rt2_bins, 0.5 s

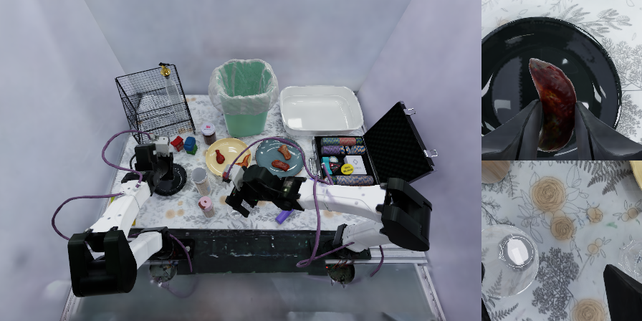R 162 43 108, 29 67 -68, 92 -40 0, 86. L 282 321 84, 68 1 -73, -2 -100 -2, 22. Camera -119 25 848, 50 1 -87, 0 -100 -2

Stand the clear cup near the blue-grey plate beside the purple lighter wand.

0 164 113 129 126 125 120 6 128 128 128 128 128 128 206
